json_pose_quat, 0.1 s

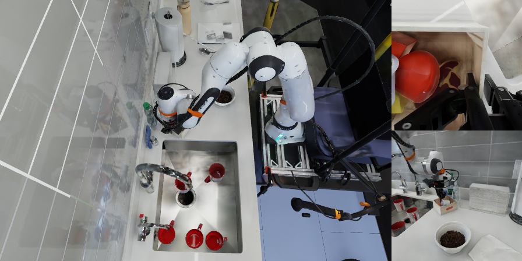R 589 58 36, 0 1 -100, 50 86 1, 14. Camera 419 673 1262, 3 -45 -89, -100 -7 0
{"arm": {"position": [0.589, 0.058, 0.036], "rotation": [0.001, 0.260, 0.965, 0.005], "gripper": 0.014}}

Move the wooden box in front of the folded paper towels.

{"arm": {"position": [0.587, 0.056, 0.040], "rotation": [-0.001, 0.255, 0.967, 0.002], "gripper": 0.000}}
